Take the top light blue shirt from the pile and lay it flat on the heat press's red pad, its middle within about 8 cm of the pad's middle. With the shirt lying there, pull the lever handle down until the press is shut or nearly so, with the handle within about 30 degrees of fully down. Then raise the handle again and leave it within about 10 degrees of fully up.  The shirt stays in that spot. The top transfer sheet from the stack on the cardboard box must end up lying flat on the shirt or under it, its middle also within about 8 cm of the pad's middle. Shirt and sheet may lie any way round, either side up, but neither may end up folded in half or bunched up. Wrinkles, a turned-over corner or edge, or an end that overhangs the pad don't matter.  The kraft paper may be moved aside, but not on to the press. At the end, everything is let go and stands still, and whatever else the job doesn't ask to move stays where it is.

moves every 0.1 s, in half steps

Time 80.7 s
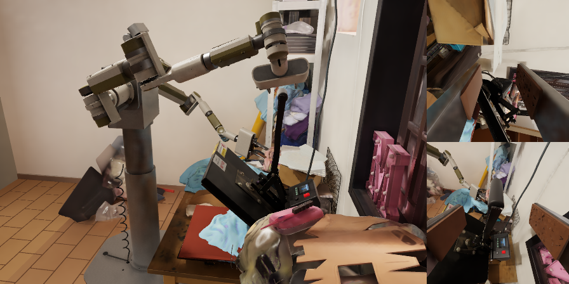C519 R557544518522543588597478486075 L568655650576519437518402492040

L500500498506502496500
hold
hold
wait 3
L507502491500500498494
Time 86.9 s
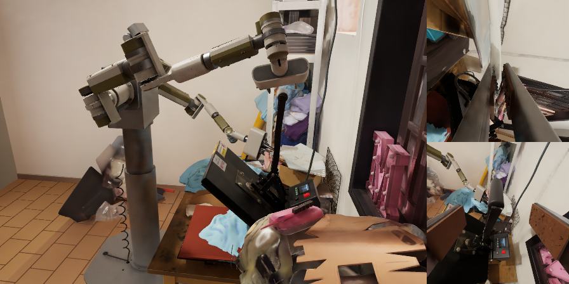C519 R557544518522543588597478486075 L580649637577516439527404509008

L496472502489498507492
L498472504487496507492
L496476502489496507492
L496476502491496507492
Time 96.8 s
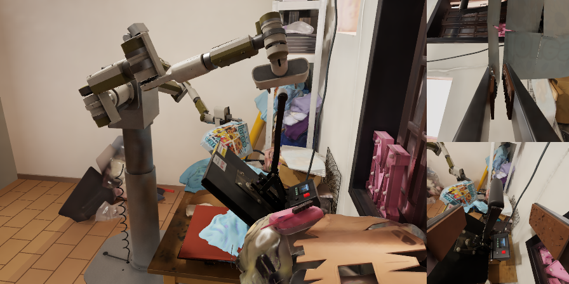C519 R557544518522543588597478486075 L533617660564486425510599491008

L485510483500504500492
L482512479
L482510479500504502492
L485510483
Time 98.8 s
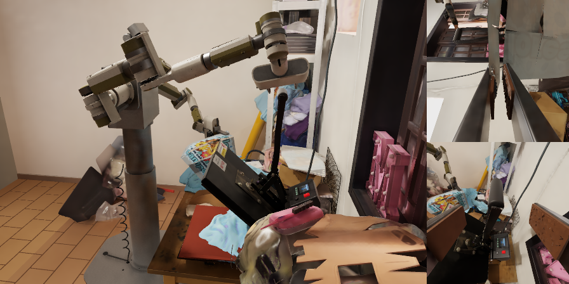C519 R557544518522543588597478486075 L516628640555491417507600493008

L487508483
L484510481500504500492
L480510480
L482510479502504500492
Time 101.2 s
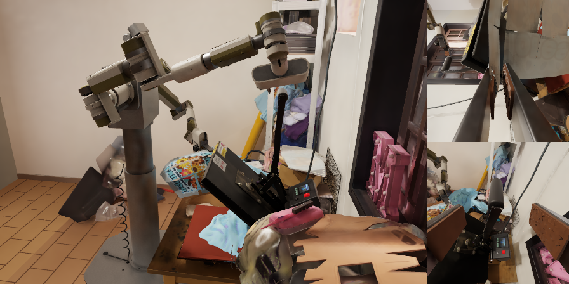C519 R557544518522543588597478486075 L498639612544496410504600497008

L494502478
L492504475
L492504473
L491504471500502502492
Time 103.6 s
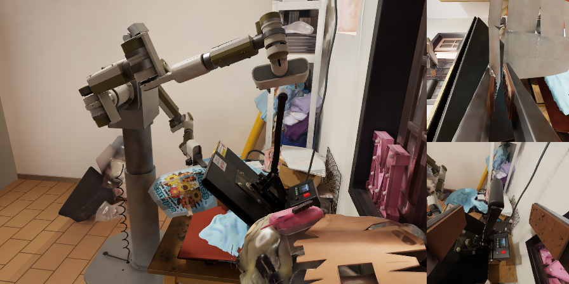C519 R557544518522543588597478486075 L491645579539499408502600500008

L496502474
L496502472502502502492
L496502472
L498500472
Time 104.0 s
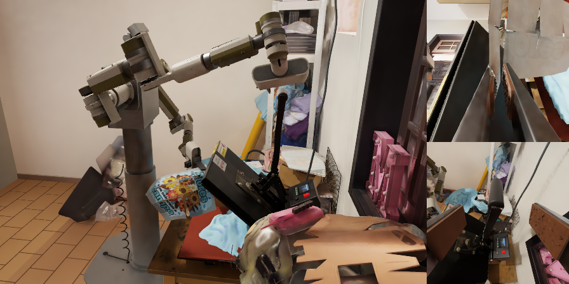C519 R557544518522543588597478486075 L490646573538500408501600501008

L497502470
L495502470
L495502470
L498502476500502500492
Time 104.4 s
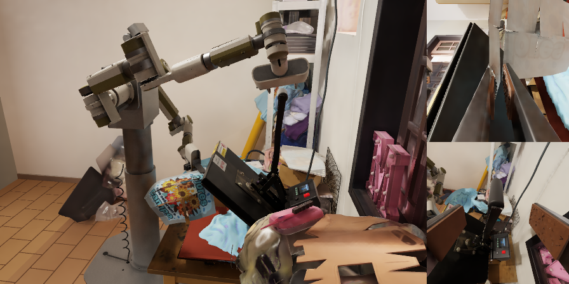C519 R557544518522543588597478486075 L490646567538500408501600501008

L498502474
L500502472
L497500470
L498502472502502500492
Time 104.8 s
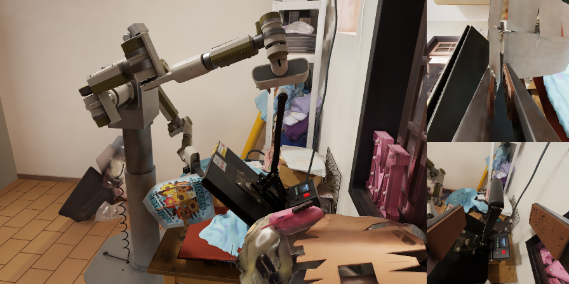C519 R557544518522543588597478486075 L489647562537501407500600501008

L498502472
L500500472
L498502472
L498502474
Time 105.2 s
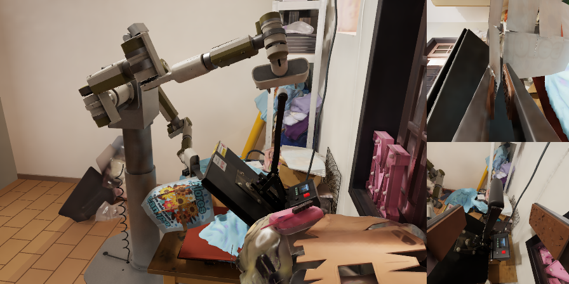C519 R557544518522543588597478486075 L489648556537501407501600502008

L500502474
L500500472
L499500470502502502492
L499502470
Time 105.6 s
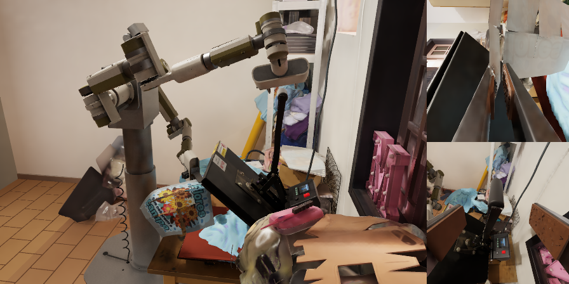C519 R557544518522543588597478486075 L489649550536503407500600503008

L500502472
L500500472
L499500470
L498502474
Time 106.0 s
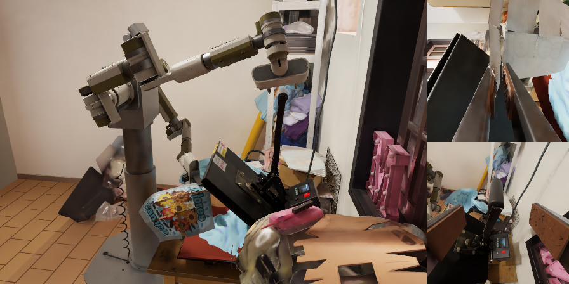C519 R557544518522543588597478486075 L489649544536503407500600503008

L498502474
L500502472
L500500472
L500500472502502500492
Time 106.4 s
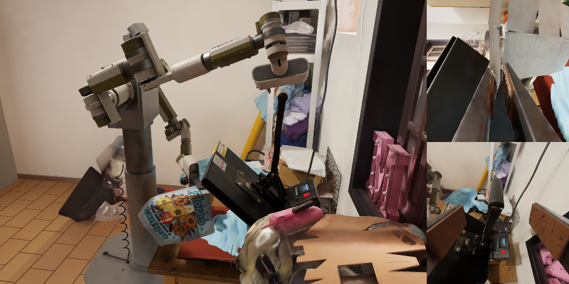C519 R557544518522543588597478486075 L489650539536503407500600503008

L499502470
L499500470
L499500470
L500500474
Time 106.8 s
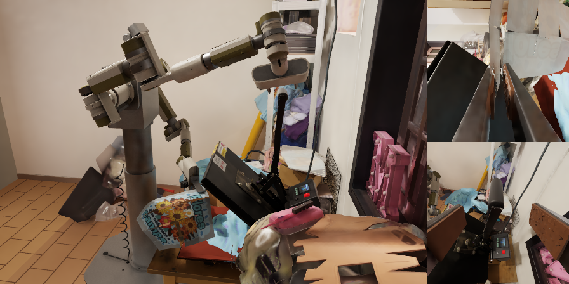C519 R557544518522543588597478486075 L490650533536504407499600504008

L503510488
L506522496502500500492
L508528497504500502492
L508528499
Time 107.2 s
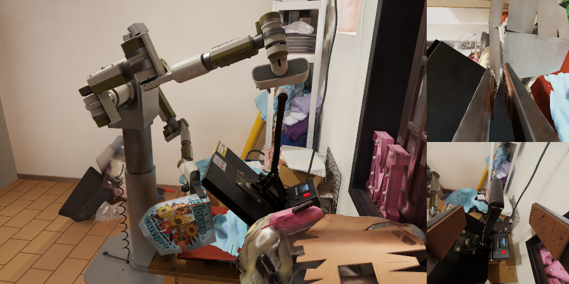C519 R557544518522543588597478486075 L491655532535505407498600505008

L508526499502500500492
L508526499504500500492
L508524505504498502492
L509522513
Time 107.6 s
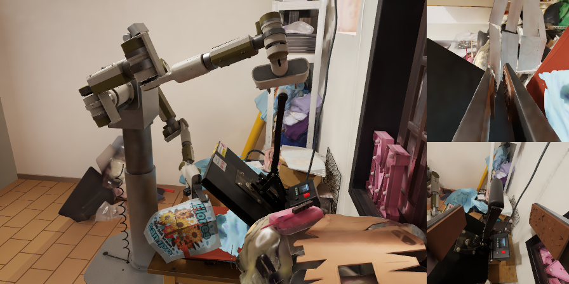C519 R557544518522543588597478486075 L493660532536507407498600507008

L509522517504498502492
L511522517
L509522517502500502492
L509522517504498502492
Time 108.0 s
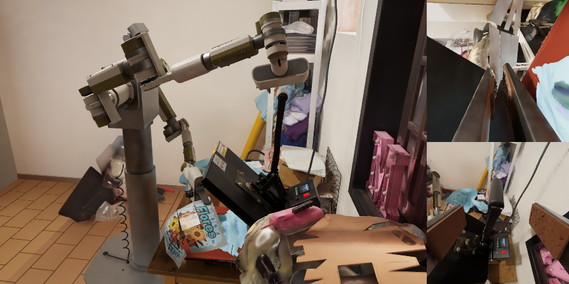C519 R557544518522543588597478486075 L495665536537510408498599510008

L511520517
L509518513
L511516515504498500492
L512514519506498501492
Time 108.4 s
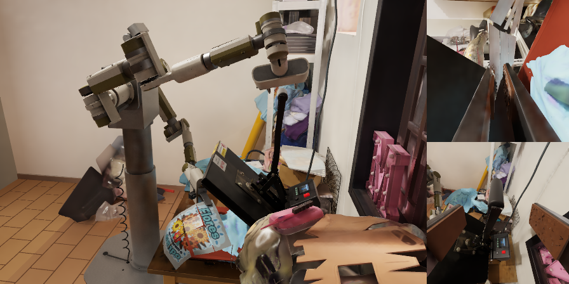C519 R557544518522543588597478486075 L498668539538513408497599512008

L514516523
L514514523504498502492
L514516523504496502492
L512516523504496504492
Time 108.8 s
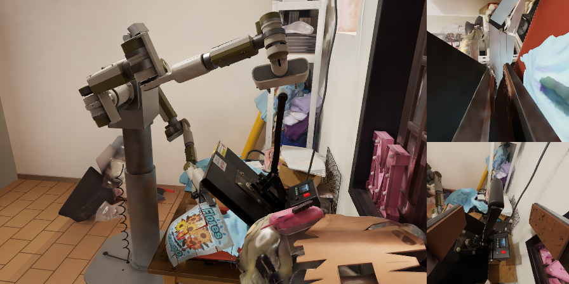C519 R557544518522543588597478486075 L500671544540516410495599515008

L512514521
L512512519504498502492
L514512521
L512514521504498504492
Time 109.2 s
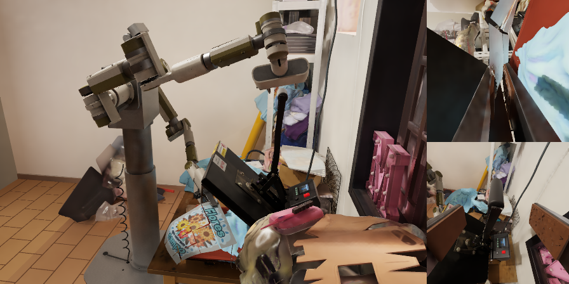C519 R557544518522543588597478486075 L503674548541519411493598518008

L514516523504498502492
L514514523504498502492
L516514523504498502492
L514514521504498504492
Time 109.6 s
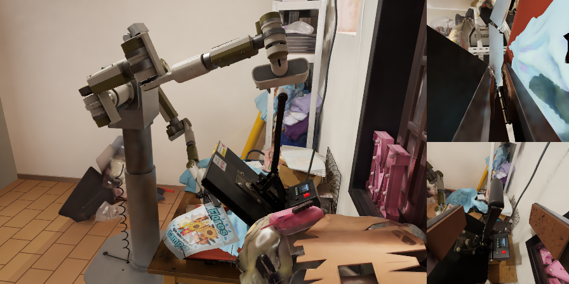C519 R557544518522543588597478486075 L505677553542523412492597521008

L514514521504496502492
L512512519502498502492
L514512519504498502492
L518510521506498501492
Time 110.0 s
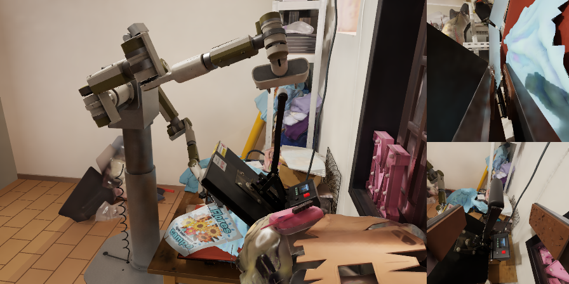C519 R557544518522543588597478486075 L508679557543526414490597524008

L516512521504498504492
L518512521
L518512521504498502492
L518510521506498501492
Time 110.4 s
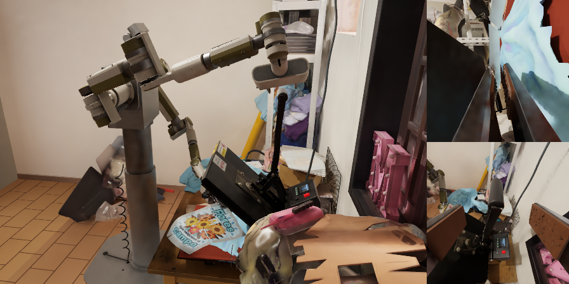C519 R557544518522543588597478486075 L511682561544529415488596527008

L518510521504498504492
L516510519
L516510519504498502492
L520510520
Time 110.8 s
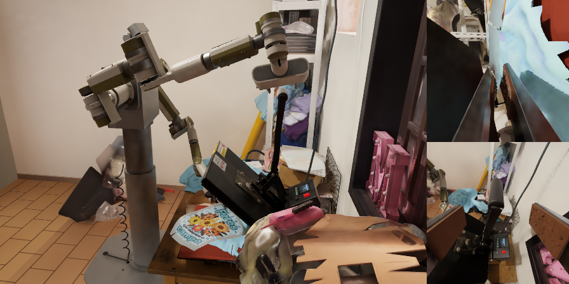C519 R557544518522543588597478486075 L515684565544533416485595529008

L518508519504498502492
L520510520506498501492
L518508519
L520508520502498502492
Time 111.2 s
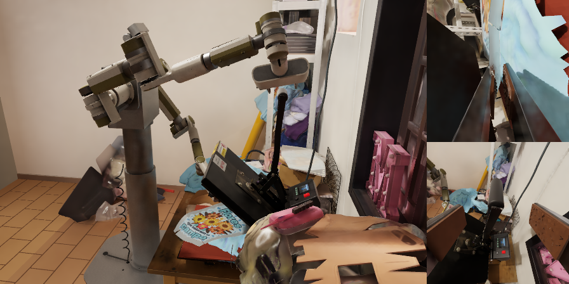C519 R557544518522543588597478486075 L519686569545536418484593532008

L520510520504498502492
L517508517504498502492
L515508515504498502492
L513508515
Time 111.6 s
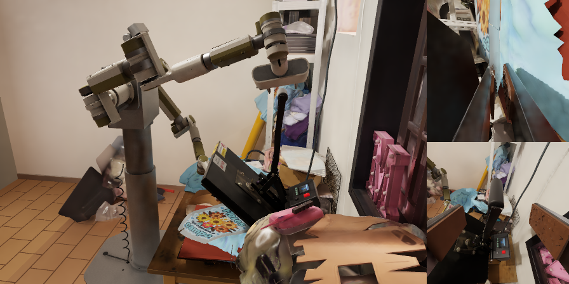C519 R557544518522543588597478486075 L522688573545538419482592534008

L513506515502500502492
L513506513504498502492
L511504511
L509504509
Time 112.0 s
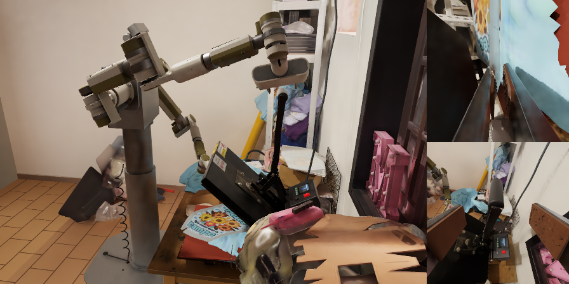C519 R557544518522543588597478486075 L524689575545540421481592536008

L509506509502500502492
L509504507
L509502507
L507502507502498502492
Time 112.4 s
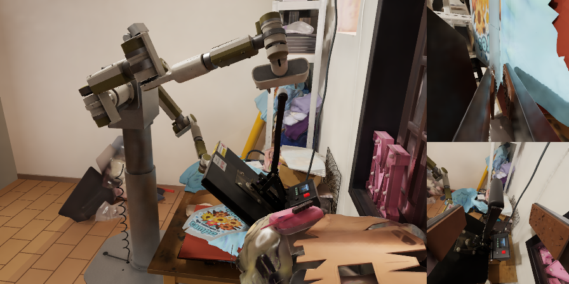C519 R557544518522543588597478486075 L526690577545542421480591537008

L506502505
L504502504
L504502506
L504502506
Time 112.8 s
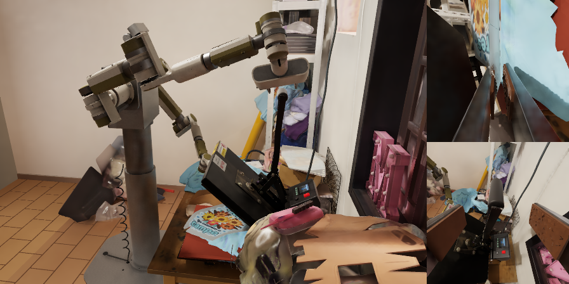C519 R557544518522543588597478486075 L527690578545542422479591537008

L504502504
L504502504
L504502504502500500492
L504502504
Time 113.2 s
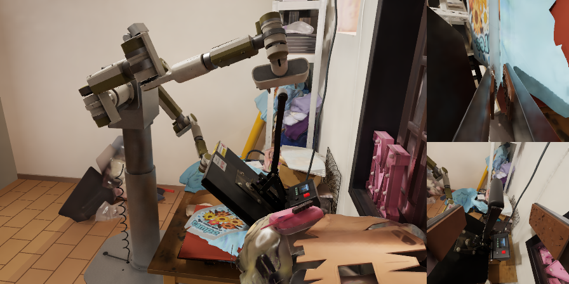C519 R557544518522543588597478486075 L528690578545543422479590538008

L502502504
L502502504
L504502504
L504500504502500502492
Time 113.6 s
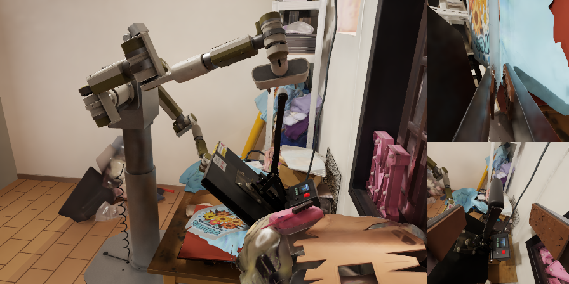C519 R557544518522543588597478486075 L528691579545543422479590538008

L504502504
L504502504
L502500504
hold
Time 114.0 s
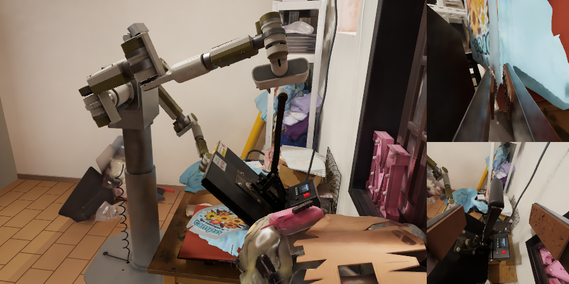C519 R557544518522543588597478486075 L529691580545544423478590539008

hold
hold
hold
L500500500500498500518
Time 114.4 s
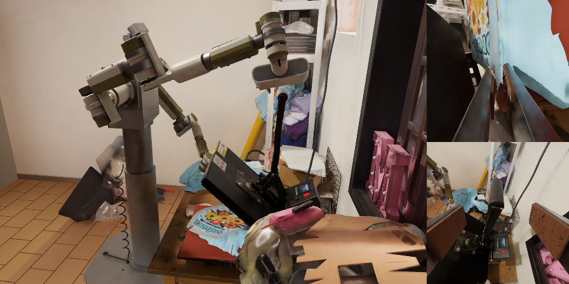C519 R557544518522543588597478486075 L529691580545544423478590539013

L500500500500498500518
L500502500500500500508
L500500500
hold
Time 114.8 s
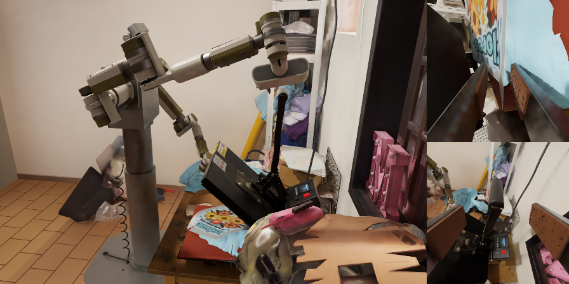C519 R557544518522543588597478486075 L529691580546544423478590539025

hold
hold
hold
hold
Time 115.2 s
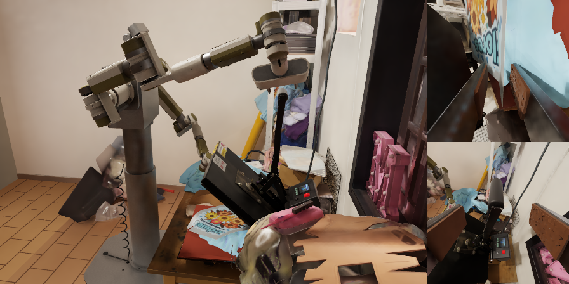C519 R557544518522543588597478486075 L530691580546544423478590539025

hold
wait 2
L495494508500500500508
L489490517500500500508
L488490523
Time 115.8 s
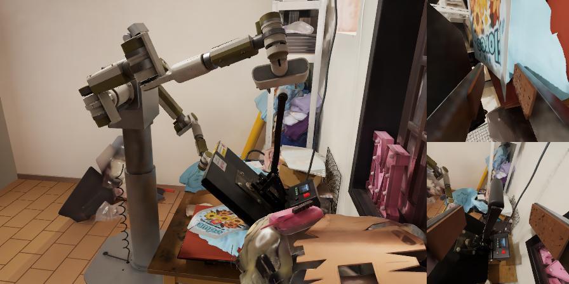C519 R557544518522543588597478486075 L528689582546544423479590538033

L488488523
L491492517
L491492515
L487486517
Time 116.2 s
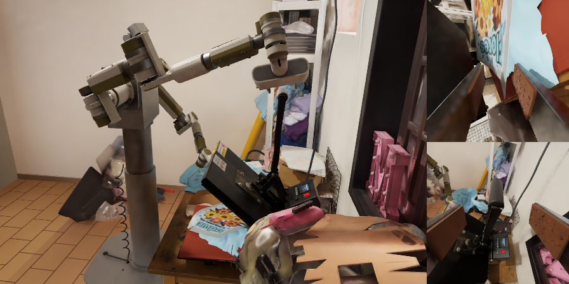C519 R557544518522543588597478486075 L526686586546544423479590538033

L486484519
L486484519
L486484519
L486484519
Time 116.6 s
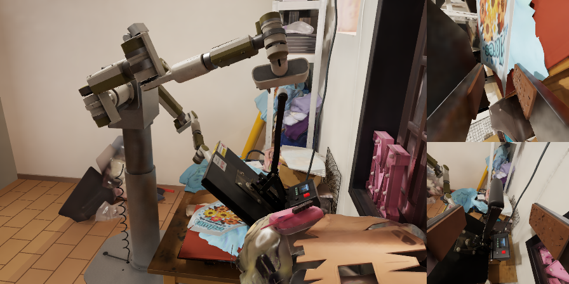C519 R557544518522543588597478486075 L523683589546544423479590538033

L486484519
L491490511
L491490511
L487486515
